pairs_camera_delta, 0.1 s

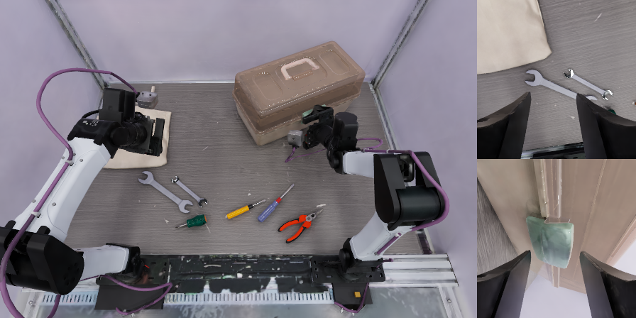R 260 -143 927, -37 -55 75, -16 -76 -63, 66. L -257 -38 792, 10 -9 99, 98 18 -8, 61. Camera 864, -1 -49 -87

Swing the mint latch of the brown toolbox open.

R: position x=-1 y=-2 z=+0 rotation rx=+0.4 ry=-0.1 rz=-0.5 grip=+1 | L: position x=+0 y=+0 z=+0 rotation rx=+0.1 ry=+0.0 rz=-0.1 grip=-1
